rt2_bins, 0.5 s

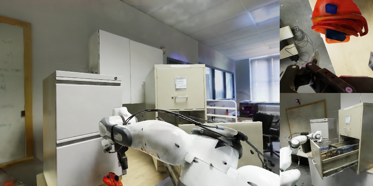R 708 164 146, 1 -3 -100, 96 -28 2, 84. Camera 43 514 555, 81 -58 2, -58 -81 -3

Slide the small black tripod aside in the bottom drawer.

0 104 99 215 117 108 175 0
